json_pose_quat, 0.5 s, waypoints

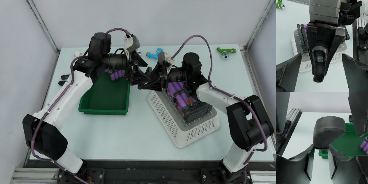R 315 23 260, -9 100 -1, 100 9 -1, 25. L 320 16 334, 12 -96 -25, -98 -16 14, 79. Camera -177 4 963, 54 6 -84, 2 -100 -6
{"right": {"position": [0.315, 0.023, 0.260], "rotation": [0.524, -0.481, -0.521, -0.472], "gripper": 0.025}, "left": {"position": [0.320, 0.016, 0.334], "rotation": [0.437, 0.631, -0.479, 0.427], "gripper": 0.079}}

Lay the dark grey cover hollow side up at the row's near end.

{"right": {"gripper": 0.000}, "left": {"position": [0.320, 0.017, 0.336], "rotation": [0.432, 0.635, -0.477, 0.428], "gripper": 0.080}}
